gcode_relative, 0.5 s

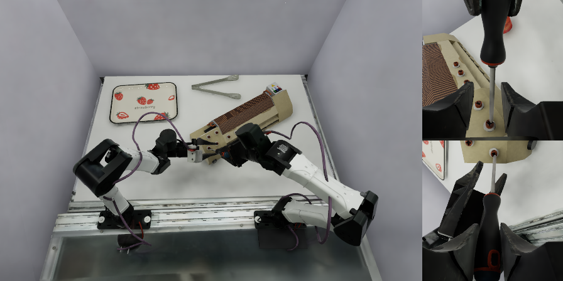R 195 -74 213, 53 38 -76, -64 -42 -65, 26. L 243 -42 145, 4 -100 -5, -86 -1 -52, 30. Camera -189 -6 958, 50 -3 -86, -1 -100 3

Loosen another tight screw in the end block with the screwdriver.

T1 G91 G1 X-0.1 Y0.1 Z-0.3 A0.0 B0.0 C0.0 S0.0
T2 G91 G1 X-0.2 Y-0.1 Z0.1 A0.1 B0.2 C-0.1 S19.6
